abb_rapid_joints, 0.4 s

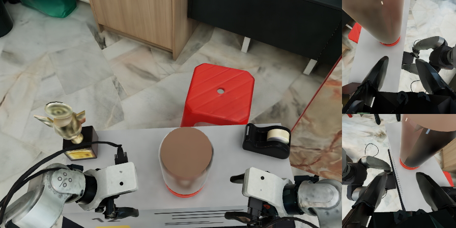R joints -20 -62 8 -21 27 39 71, 258 -115 486, 14 71 -69, 99 -14 5, 57. L joints -42 63 -24 -34 -34 70 -60, 249 87 485, 16 -58 -80, -97 -22 -3, 57. Camera 99 -8 1071, 50 5 -86, 7 -100 -1
T_ROB_R: MoveAbsJ [-19.9,-61.5,8.3,-20.9,27.1,39.1,71.5], vmax, fine, tool0;
T_ROB_R: g_MoveTo 56.6;
T_ROB_L: MoveAbsJ [-42.5,62.9,-24.3,-34.2,-33.6,70.4,-59.9], vmax, fine, tool0;
T_ROB_L: g_MoveTo 56.9;

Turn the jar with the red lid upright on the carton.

T_ROB_R: MoveAbsJ [-23.9,-62.1,10.6,-19.2,28.6,38.9,70.5], vmax, fine, tool0;
T_ROB_R: g_MoveTo 56.2;
T_ROB_L: MoveAbsJ [-45.7,62.2,-25.2,-32.3,-33.3,68.8,-60.2], vmax, fine, tool0;
T_ROB_L: g_MoveTo 56.1;
